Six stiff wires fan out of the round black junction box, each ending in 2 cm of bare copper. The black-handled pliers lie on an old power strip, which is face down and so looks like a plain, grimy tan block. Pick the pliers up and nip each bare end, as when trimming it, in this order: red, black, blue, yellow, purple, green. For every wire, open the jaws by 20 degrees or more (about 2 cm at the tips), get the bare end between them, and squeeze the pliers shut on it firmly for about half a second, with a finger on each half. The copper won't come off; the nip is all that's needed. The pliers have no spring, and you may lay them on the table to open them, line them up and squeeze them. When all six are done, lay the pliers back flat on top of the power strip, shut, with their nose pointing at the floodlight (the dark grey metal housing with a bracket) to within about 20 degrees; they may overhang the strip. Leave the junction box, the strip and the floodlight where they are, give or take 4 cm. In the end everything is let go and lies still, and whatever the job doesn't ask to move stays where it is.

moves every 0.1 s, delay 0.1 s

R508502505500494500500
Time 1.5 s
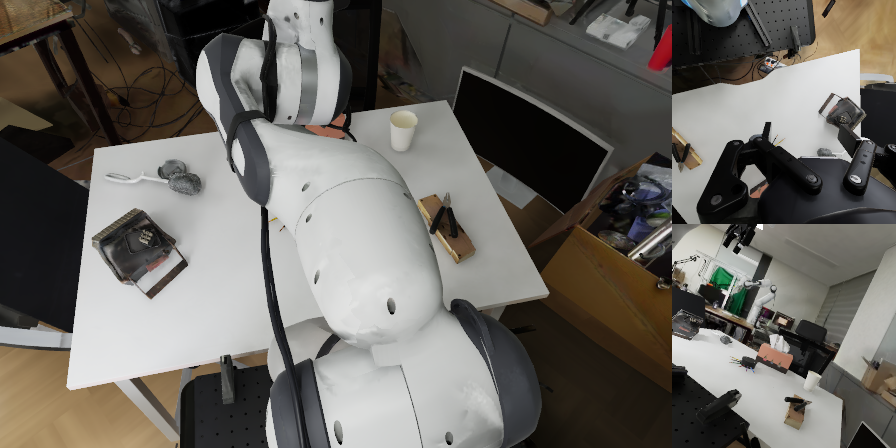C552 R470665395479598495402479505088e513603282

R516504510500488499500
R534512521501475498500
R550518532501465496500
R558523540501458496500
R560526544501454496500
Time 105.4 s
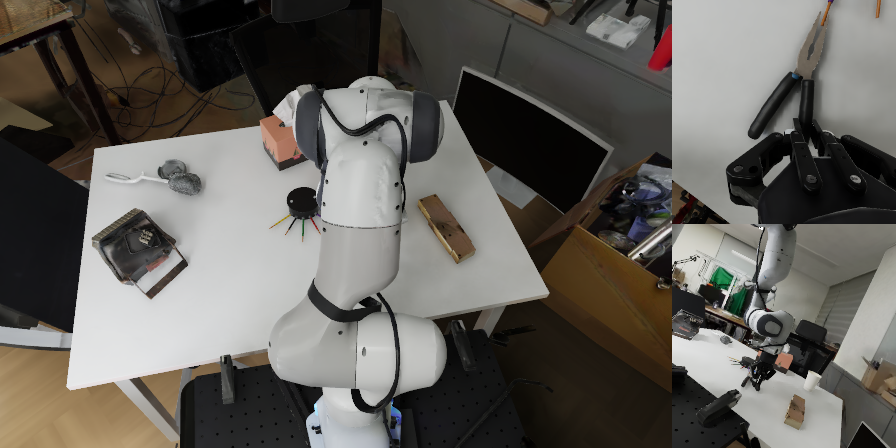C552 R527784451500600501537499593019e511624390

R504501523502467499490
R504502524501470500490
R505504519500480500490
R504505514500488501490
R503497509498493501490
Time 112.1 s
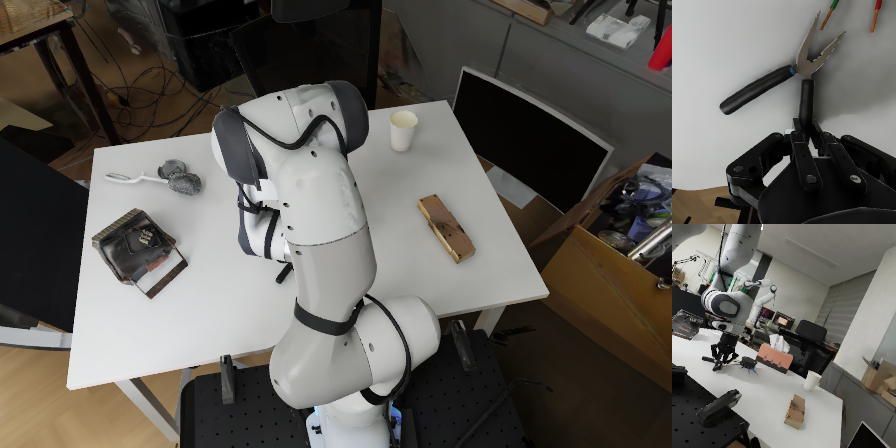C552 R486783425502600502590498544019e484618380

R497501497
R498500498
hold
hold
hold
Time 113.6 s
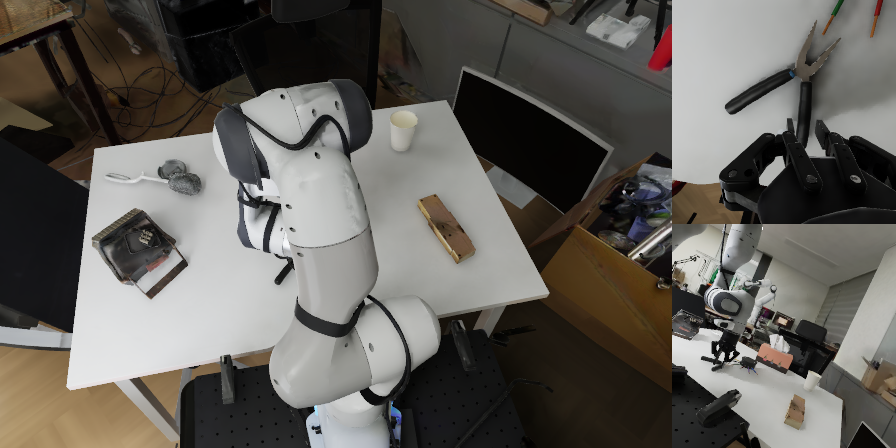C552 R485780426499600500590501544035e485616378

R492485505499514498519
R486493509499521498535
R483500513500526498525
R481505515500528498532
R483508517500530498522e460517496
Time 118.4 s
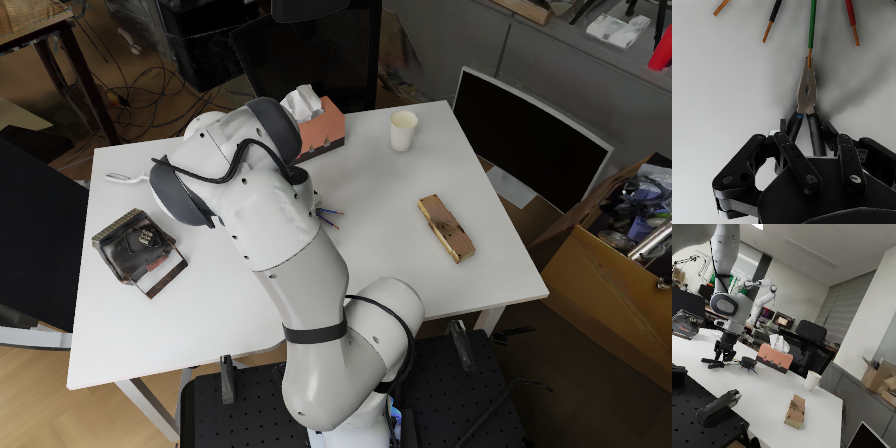C552 R476784433500600500600500499052e461625372

R499490500500500500519
R501481499500500499512e496488484
R501474499e496483478
R500469497
R504475488500495500482
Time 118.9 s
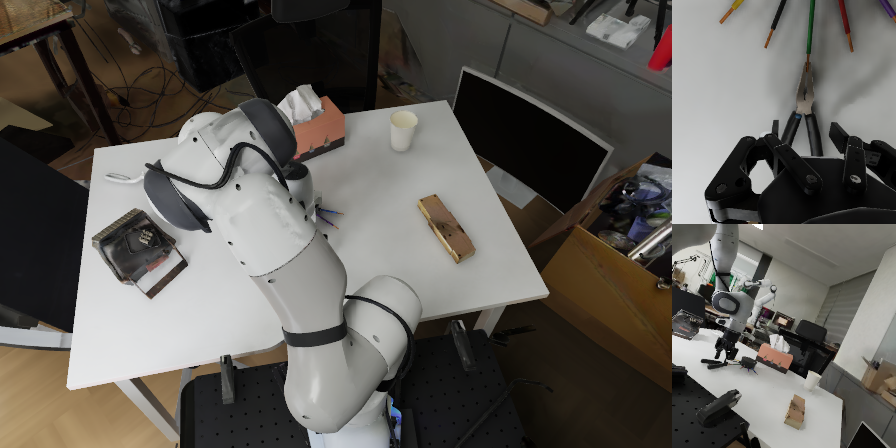C552 R476780434500600500600500501070e460623370

R510483480500490500482
R517491471499484500469e515481493
R522495468500480499479e517483496
R519497473501482499487
R515499479501486500500
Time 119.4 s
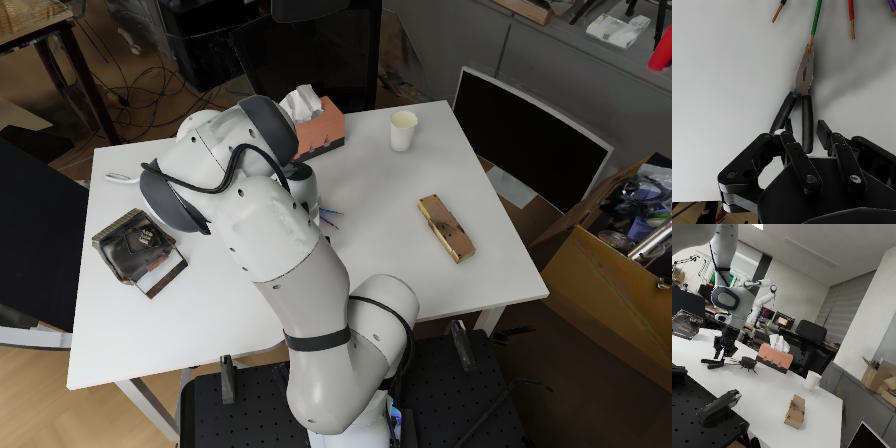C552 R479778427500600498599500516038e461620366

R510499488502491500500
R507499496502496500500
R505502501502498500500
R503505502
R502510504
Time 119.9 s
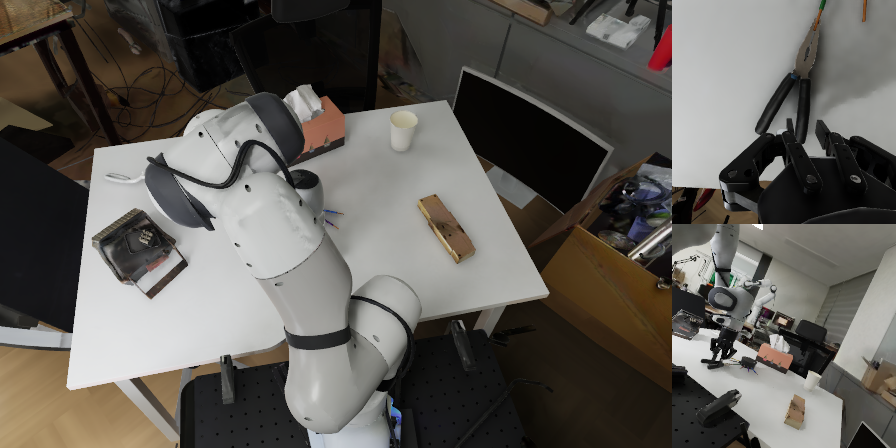C552 R482780423499600498597501526036e463619368

R502514506
R503514504
R504512501502500498500
R504509501502500498500
R504506502502500498500
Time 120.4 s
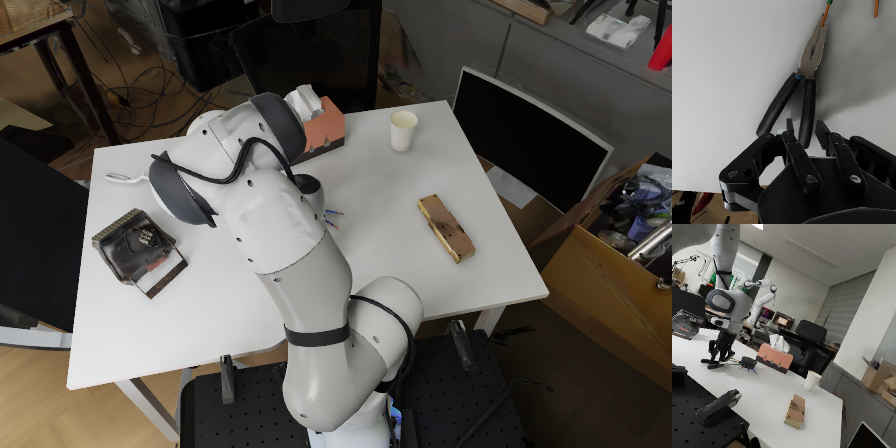C552 R481782423498600498597502526036e463621370

R504503504502500498500
R505502505502500498500
R505502505502500498500
R505502503
R503502502
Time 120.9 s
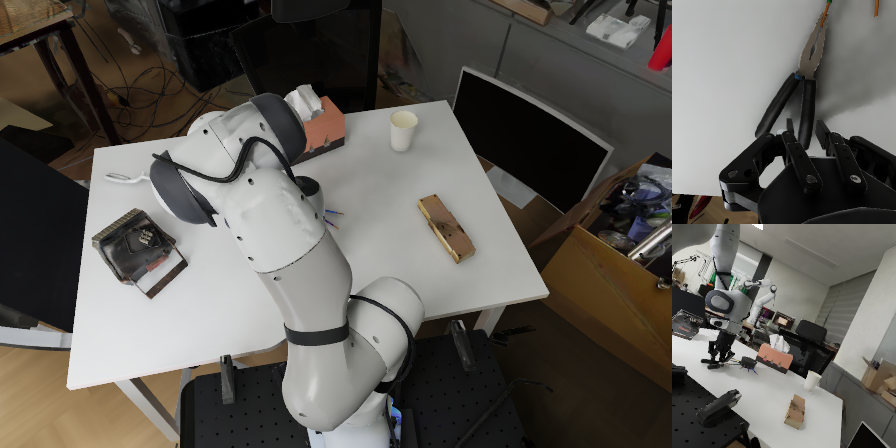C552 R482783423499600499597501526036e463621371

R502502501
hold
hold
hold
hold
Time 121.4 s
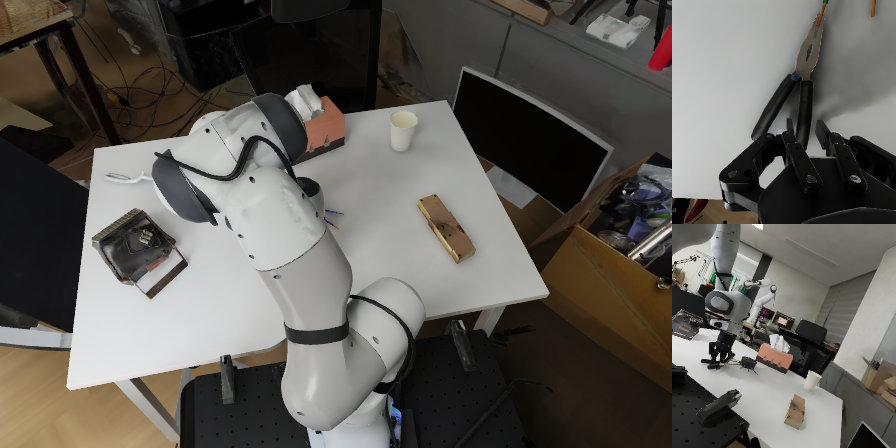C552 R482784423500600499597500526036e464622371

hold
R499499499500500500483
R499499499500500500483
R499500499500500500466
R499500499500500500476
R499498496500500500480
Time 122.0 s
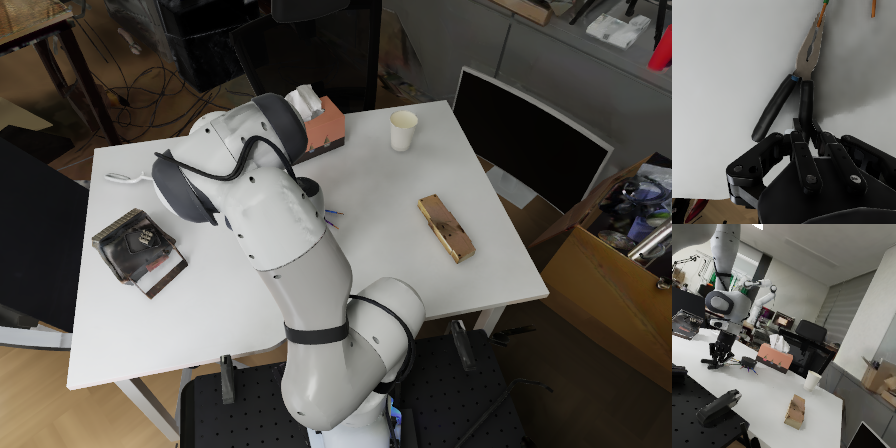C552 R482784423500600499597500526019e464622371

R499497493500500500480
R499492486500500500480
R499488479
R499477479
R498467483
R509448496501495501490
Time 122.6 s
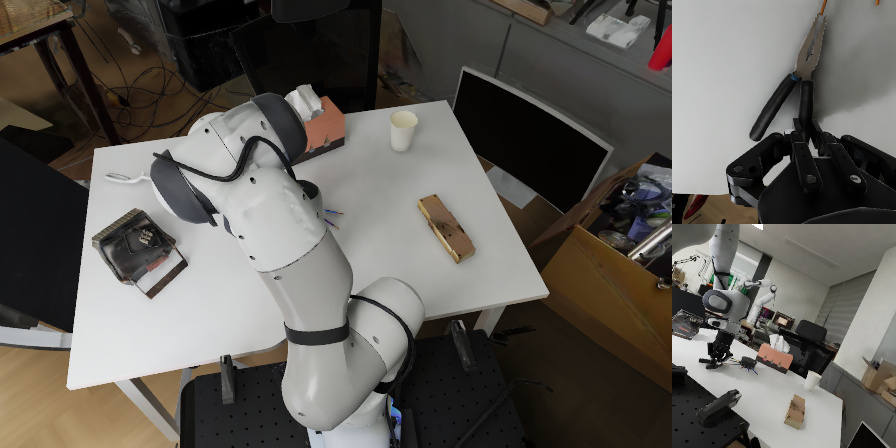C552 R483782420501600499596499527019e465619369

R521433505501490501490
R539438514500482503490
R550449516498476504490
R559468518496471505490
R566481523496467504490
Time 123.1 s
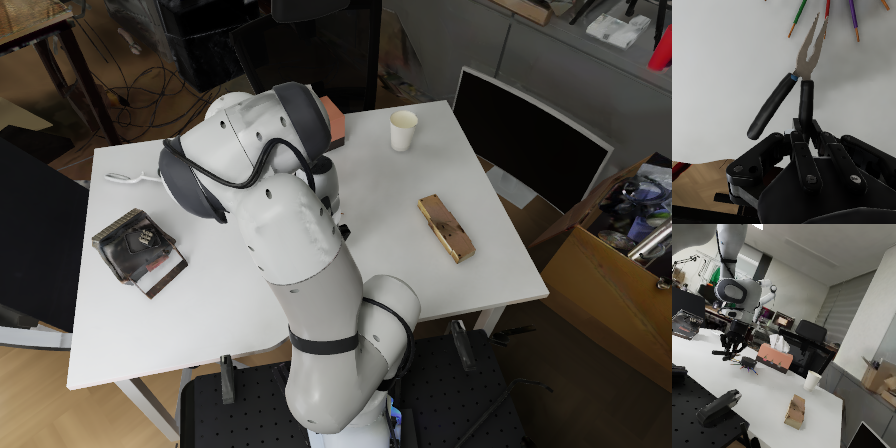C552 R498765429504600503587496550019e474610364

R568490527496465503490
R568494532497464503490
R566497536497464502490
R566501537497463502490
R566503538497463501490
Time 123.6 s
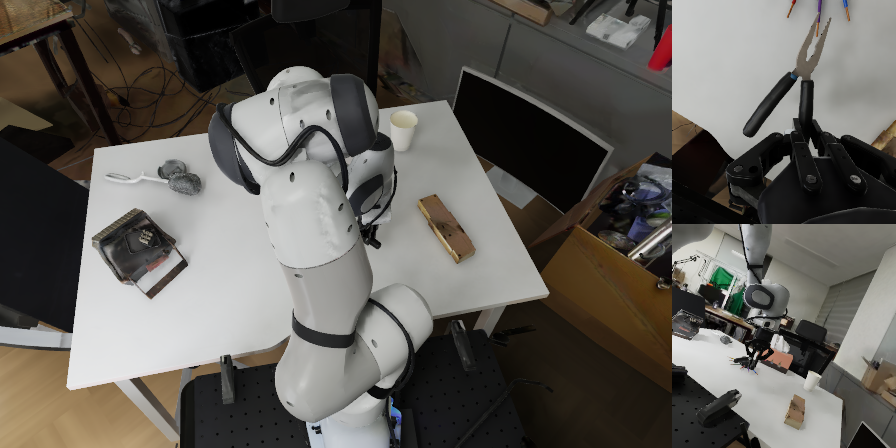C552 R525761441501600503557497582019e488610373

R567504538496463501490
R567505539496463500490
R568505539496463500490
R568508540497462501490
R568510540496462501490
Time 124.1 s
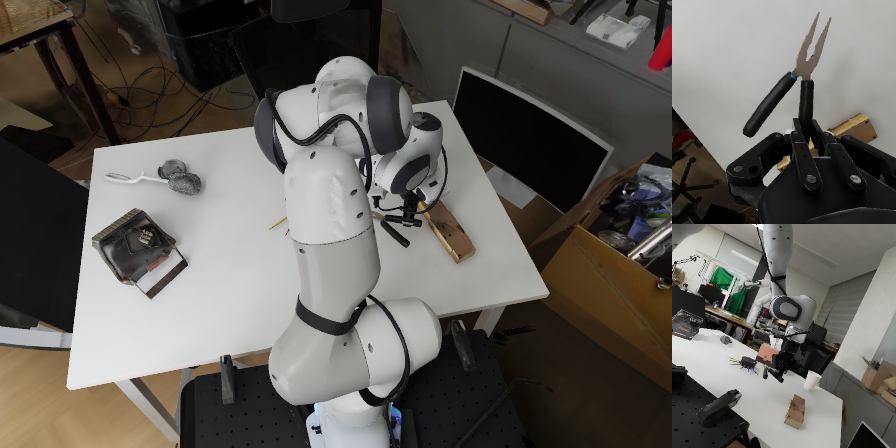C552 R549761453501600503519497598019e499616382

R569514540496463501490
R570517540496463500490
R558524535497469500490
R547530529497474500490e540545523
R527531519496483501490e529537518
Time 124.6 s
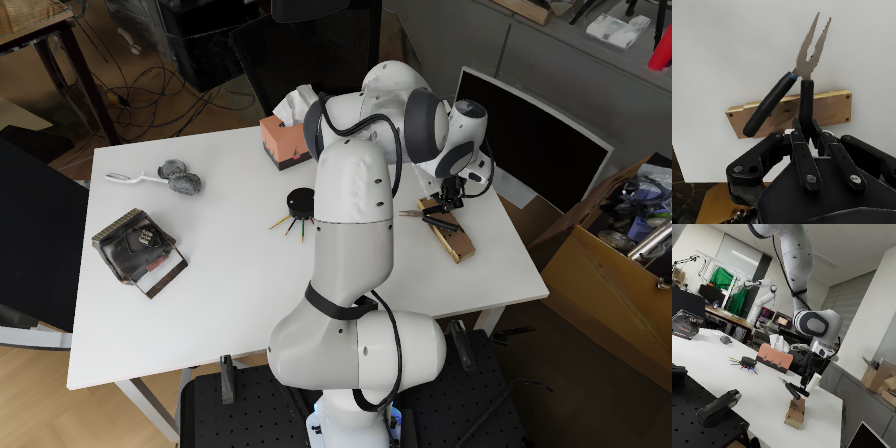C552 R576766468501600503473497596019e515629392

R513528511496490501490
R504517506496495501490
R500508503497497501490
R499501502497498501490
R499498500497498501490
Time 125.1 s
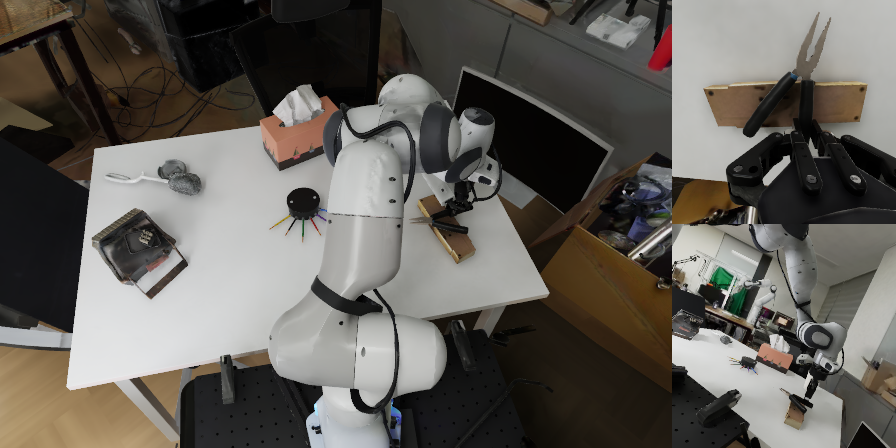C552 R579774471501600503466498594019e521637396

R500497498497498501490
R500498497497498501490
R500498497
R500499498
hold
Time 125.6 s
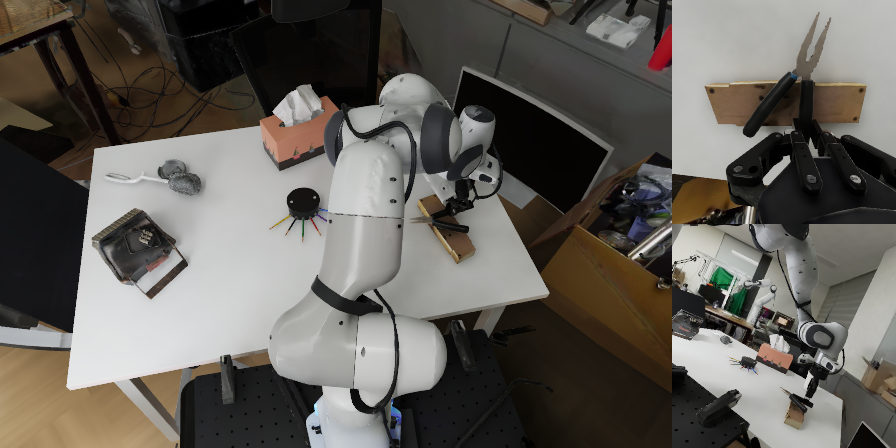C552 R579773471500600500464500593019e521637396

hold
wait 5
R499505502500498499490
R498510505500494499490
R500513507500494499490
R503515509500495500490
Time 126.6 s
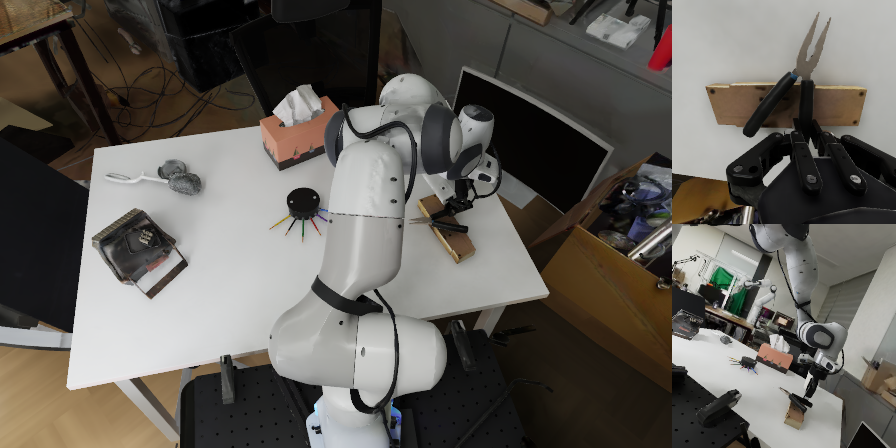C552 R578774471500600499461500592019e521637396

R505511506501496499490
R505506503501497499490
R503503502501497500490
R502501502501497500490
R502500502501497500490
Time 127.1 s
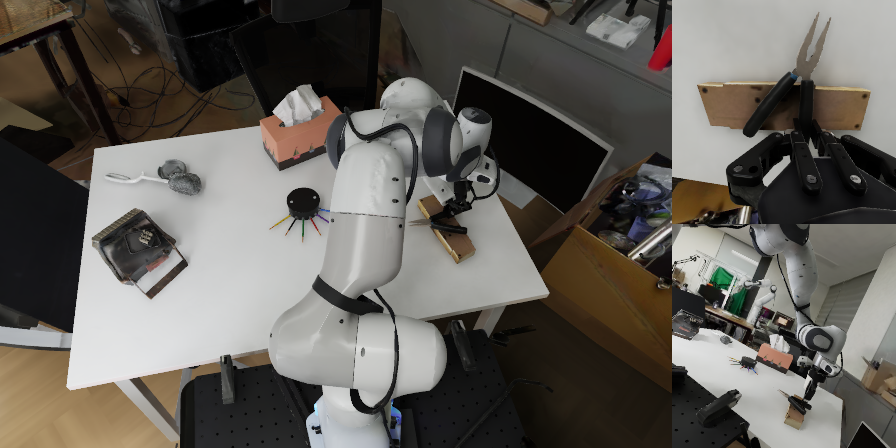C552 R578777472500600499460501592019e522640397

R502501502501497500490
R502501501501497500514
R501501501501497500511
R502493502501498500511
R502485503501499500505
R501478502
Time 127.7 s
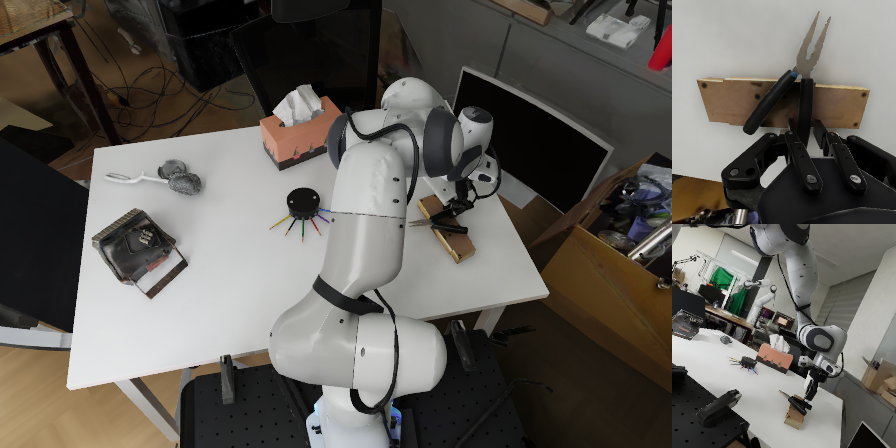C552 R579776473500600500458500591031e522639397

R499473499
R493477489499507500519
R487484478498513500519
R481492469498521500534
R476498465498525500525
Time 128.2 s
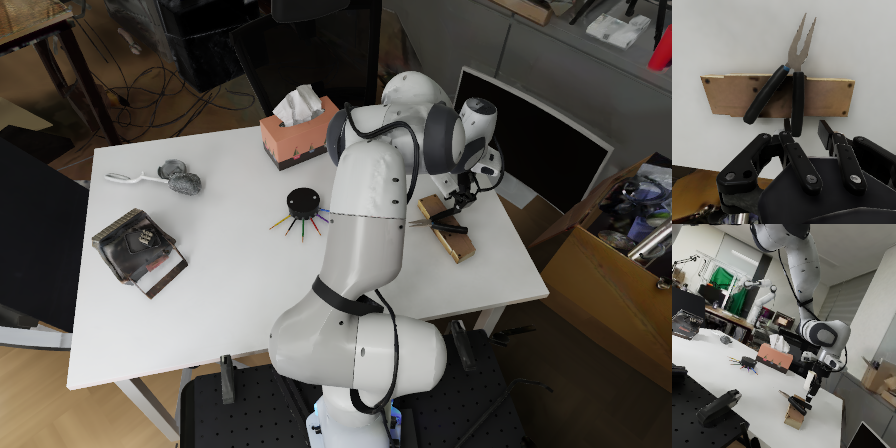C552 R579770472499600501465499594052e521636395

R478500469499524499532
R482501475500520499522
R487508483501514499513
R492515489501510499500
R496520495501507499500
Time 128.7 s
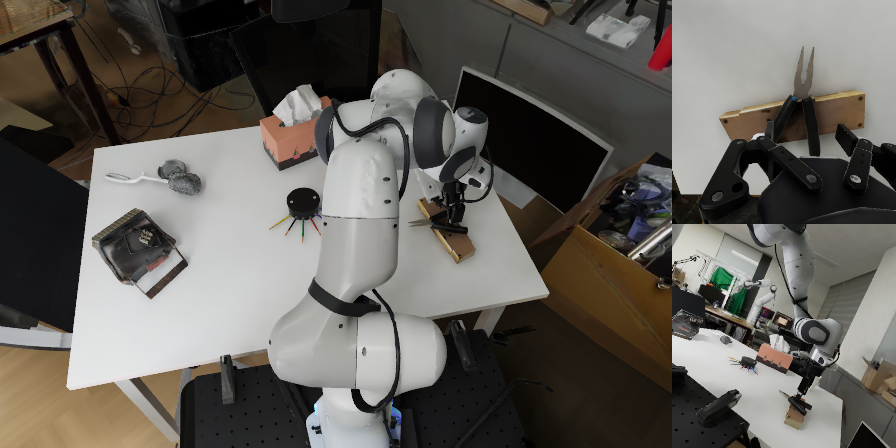C552 R573773465499600499482501598084e517633395

R499525500501506498500
R500519500502505498487
R501512499502505498487
R501504499502505499460
R500498498502504499460
